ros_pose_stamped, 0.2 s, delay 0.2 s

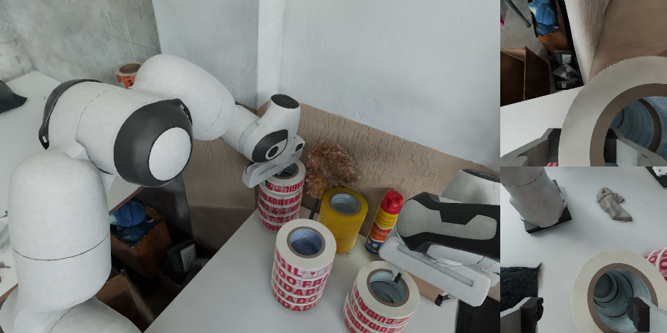R 306 -266 219, -27 10 -96, 37 93 0, 77. L 571 118 207, 7 11 -99, 82 -57 0, 33. Camera -126 -6 873, 73 19 -66, 26 -97 0
right_pose: {position: {x: 0.3059, y: -0.2656, z: 0.2191}, orientation: {x: -0.187, y: -0.971, z: -0.026, w: 0.144}}
right_gripper: {position: 0.0769}
left_pose: {position: {x: 0.5713, y: 0.1185, z: 0.2066}, orientation: {x: -0.884, y: -0.463, z: -0.056, w: 0.030}}
left_gripper: {position: 0.0328}

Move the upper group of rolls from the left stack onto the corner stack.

right_gripper: {position: 0.0780}
left_pose: {position: {x: 0.5713, y: 0.1185, z: 0.1941}, orientation: {x: -0.884, y: -0.463, z: -0.056, w: 0.029}}
left_gripper: {position: 0.0000}
